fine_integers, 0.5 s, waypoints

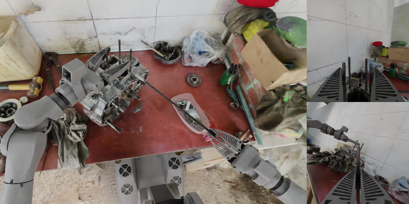R 269 -165 222, 76 65 -1, 62 -71 34, 10. L 568 140 311, 70 -71 -9, -71 -70 0, 88. Camera 109 116 830, 45 -13 -88, -15 -99 8
26901,-16544,22177,-17887,-10488,-20091,963,56763,14031,31072,18498,-7712,16823,8848

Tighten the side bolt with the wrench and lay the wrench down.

26900,-16528,22056,-17925,-10319,-19996,757,56566,13778,31070,18418,-7701,16737,4796
